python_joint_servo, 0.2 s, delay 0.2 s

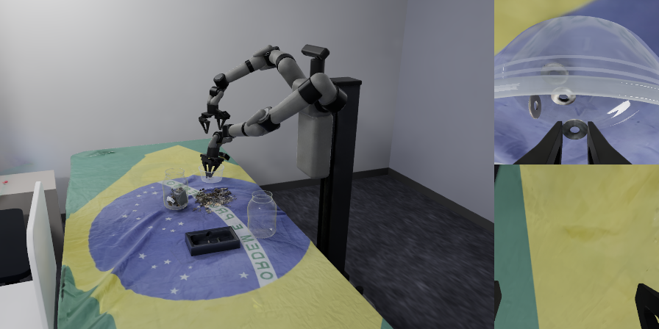R joints -54 97 -63 -95 -15 -34 -57, 306 -475 190, 0 -1 -100, 91 42 -1, 89. L joints -35 -37 -83 -39 -58 18 -75, 390 -269 31, 23 10 -97, -50 87 -3, 16. Camera 918 1697 822, -32 -88 -34, -94 34 0
right.servo_j([-0.934, 1.684, -1.097, -1.667, -0.258, -0.585, -0.998])
right.gripper.move(0.089)
left.servo_j([-0.615, -0.643, -1.454, -0.681, -1.006, 0.319, -1.309])
left.gripper.move(0.016)

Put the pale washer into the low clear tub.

left.servo_j([-0.624, -0.646, -1.442, -0.673, -1.002, 0.301, -1.322])
left.gripper.move(0.012)
